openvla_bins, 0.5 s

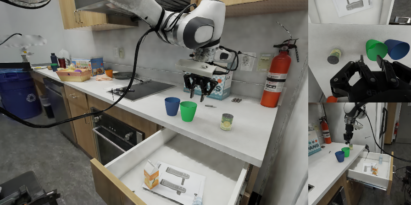R 185 -22 653, 2 83 56, -76 -35 54, 43. Camera 537, 0 -93 -37

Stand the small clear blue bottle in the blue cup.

118 159 79 125 130 126 123
